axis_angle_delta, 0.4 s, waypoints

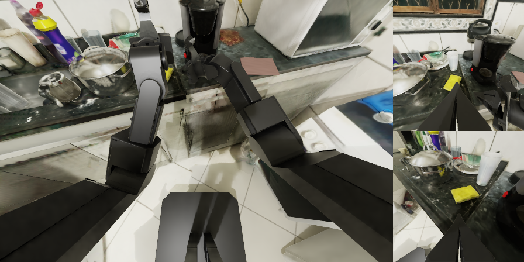R 704 85 252, 47 78 -42, 85 -52 0, 0. L 650 150 380, 96 13 -23, 13 -99 0, 0. Base. Camera 217 24 579, 51 0 -86, 0 -100 0

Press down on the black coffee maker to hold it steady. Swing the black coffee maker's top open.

right position: 0.0 0.0 0.0; rotation: -0.53 0.13 -0.84 0.4
left position: 0.0 0.1 0.0; rotation: 0.21 -0.65 0.73 0.1
base: 1.6 0.5 -2.2
